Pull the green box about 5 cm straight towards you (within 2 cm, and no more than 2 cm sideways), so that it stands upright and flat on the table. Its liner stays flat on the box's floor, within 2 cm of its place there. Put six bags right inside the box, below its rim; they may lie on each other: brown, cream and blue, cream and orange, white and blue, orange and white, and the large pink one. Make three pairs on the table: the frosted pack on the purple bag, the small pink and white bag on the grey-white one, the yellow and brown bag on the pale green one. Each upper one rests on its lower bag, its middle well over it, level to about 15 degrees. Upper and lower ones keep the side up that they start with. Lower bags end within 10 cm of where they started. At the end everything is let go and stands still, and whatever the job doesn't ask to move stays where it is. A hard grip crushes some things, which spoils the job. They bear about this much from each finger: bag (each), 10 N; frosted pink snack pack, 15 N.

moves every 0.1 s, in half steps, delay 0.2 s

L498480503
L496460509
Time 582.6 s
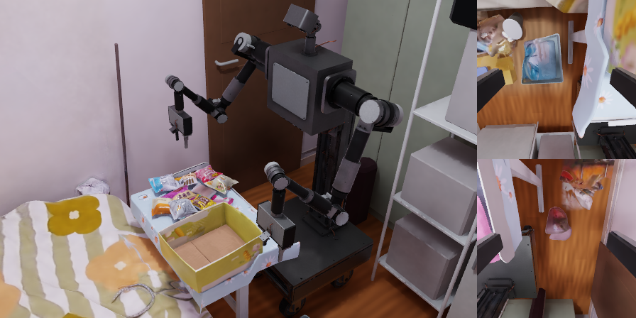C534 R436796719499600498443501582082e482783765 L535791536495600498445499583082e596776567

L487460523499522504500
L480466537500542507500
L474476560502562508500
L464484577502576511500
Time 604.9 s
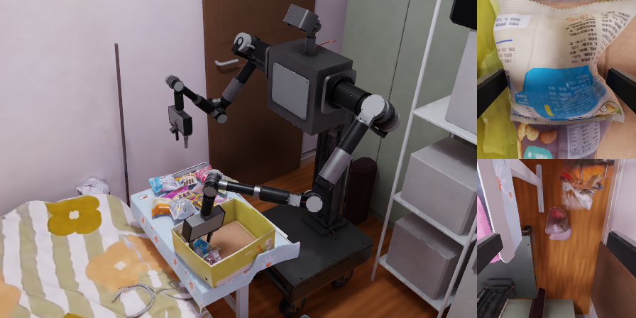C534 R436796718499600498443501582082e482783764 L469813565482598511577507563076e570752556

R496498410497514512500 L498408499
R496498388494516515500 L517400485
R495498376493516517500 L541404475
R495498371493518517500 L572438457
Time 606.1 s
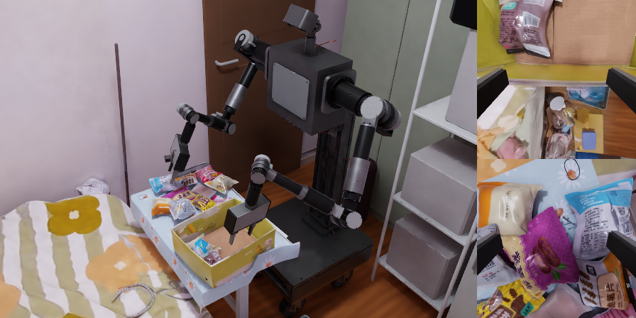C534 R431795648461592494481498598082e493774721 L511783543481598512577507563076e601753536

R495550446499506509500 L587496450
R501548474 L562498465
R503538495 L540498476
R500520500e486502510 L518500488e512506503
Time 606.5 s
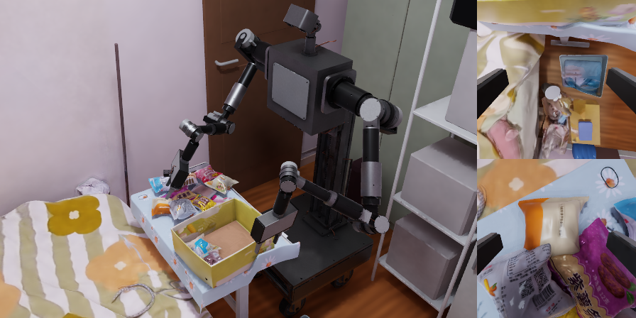C534 R430802631453588495489500599082e492769713 L531782531481598511577507564076e619754531

R502506501e483500508 L504502498e498508506
hold
hold
hold
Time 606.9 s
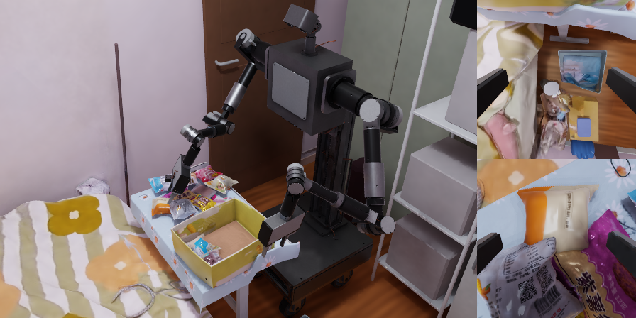C534 R431806630454588495489500599082e492769714 L535782529482598511577507564076e624754531

R490512500500504500500
R480524501500510500500
R474538502500506500495
R474546499500502500495e476498510
R480536501501502498495e474496509
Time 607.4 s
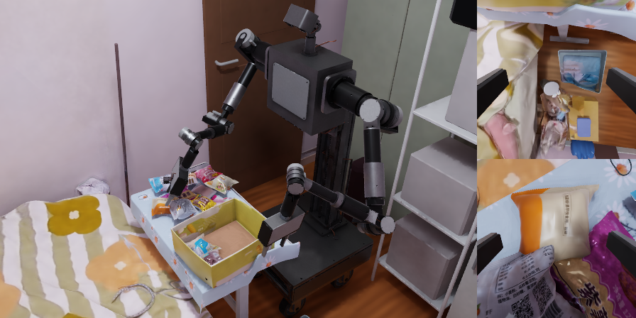C534 R428809630453588496492500600081e491769714 L535782529482598511577507564076e624754531

R483522503502500501495
R493510500500500500495
R500504500500500500495
R500500500500500500495
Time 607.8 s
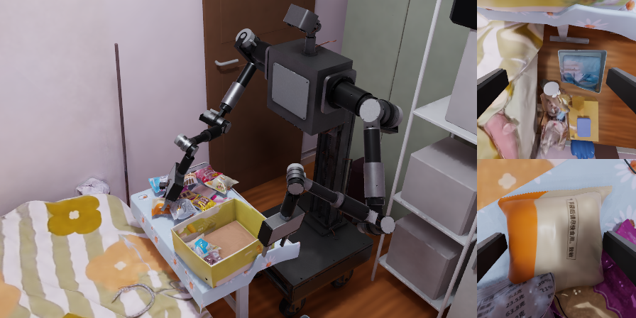C534 R424816630453588497493500600074e488768715 L535782529482598511577507564076e624754531

R500500500500500500495
R500500500500500500495
R502500501500500500495
hold
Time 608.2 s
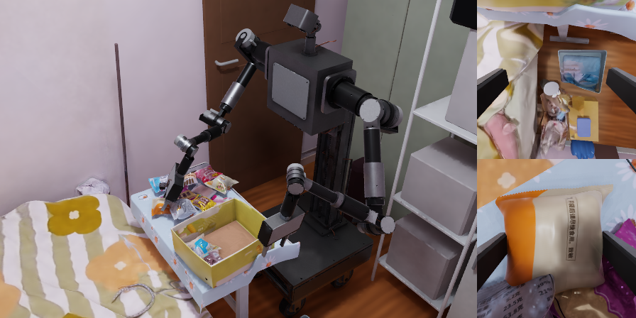C534 R424816630453588497493500600067e488768715 L535782529482598511577507564076e624754531

hold
hold
R500484500
R500470500
R498442499
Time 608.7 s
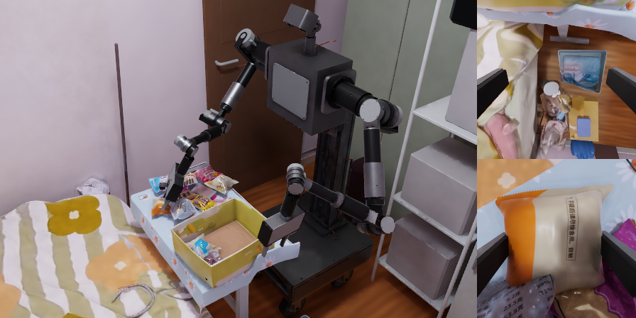C534 R424816630453588497493500600064e487768715 L535782529482598511577507564076e624754531

R498420499
R499414497e467474488
R498416499e465472488
R495436497
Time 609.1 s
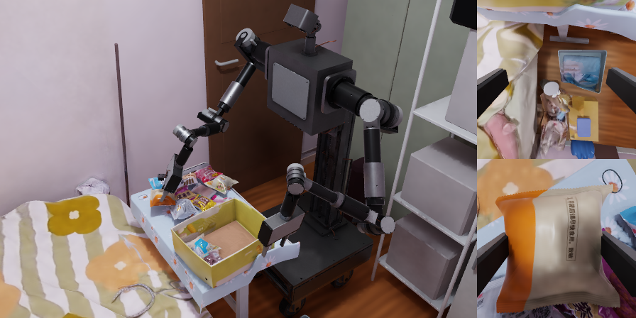C534 R424803631454589498494499600064e485766713 L535782529482598511577507564076e624754531

R497462498
R500482500
R500496500
hold
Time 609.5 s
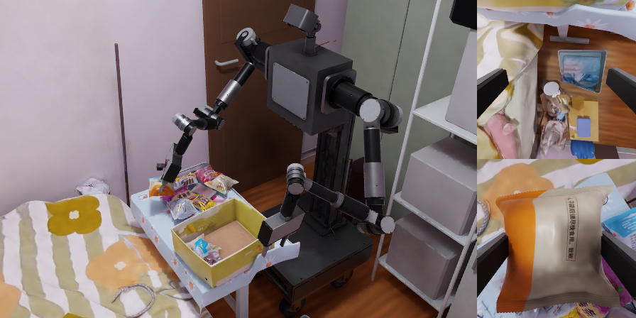C534 R424791631453588497494500600064e480762711 L535782529482598511577507564076e624754531

hold
R515494486499488502500
R530488470498476503500
R556480446497454505500
R579474426496436507500
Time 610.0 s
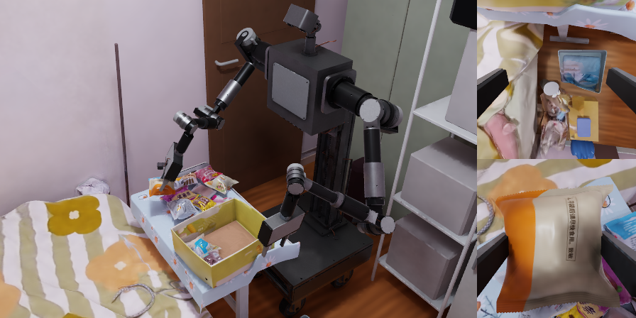C534 R425789629452588494488500599064e481762712 L535782529482598511577507564076e624754531

R589470418493432510500
R596466413493428510500e492502509
R598468412494424508500e483494503
R593468413493426510500
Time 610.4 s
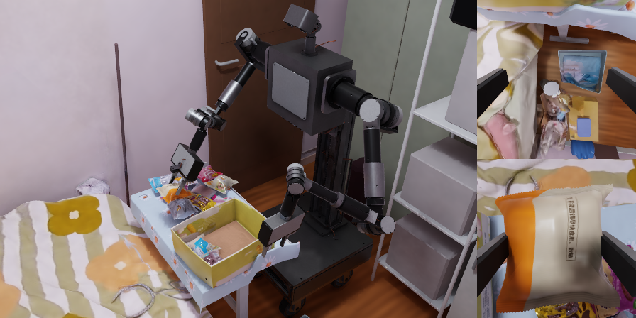C534 R443784612457584468442502582064e482764713 L535782529482598511577507564076e624754531

R594474411493426510500
R597480411493426510500
R597488411492428509500
R599494410493426507500
